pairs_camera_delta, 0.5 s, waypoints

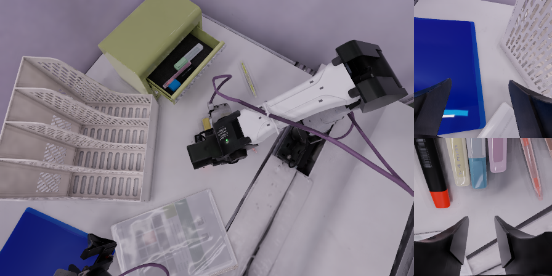R 55 54 683, -3 2 100, 97 -25 3, 40. L -331 301 586, -84 -43 32, 49 -87 10, 87. Camera 736, -1 -25 -97

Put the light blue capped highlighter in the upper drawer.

R: position x=+1 y=+9 z=+51 rotation rx=+0.1 ry=-0.2 rz=-0.5 | L: rotation rx=+0.0 ry=-0.1 rz=+0.0
